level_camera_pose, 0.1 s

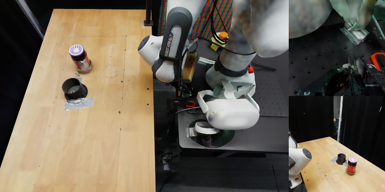R 228 748 399, 67 71 -23, -33 0 -94, 11. Camera 761, 1 89 46, 100 -1 0
R557687350567571477467500406011

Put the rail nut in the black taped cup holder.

R553682351567571477467500406000
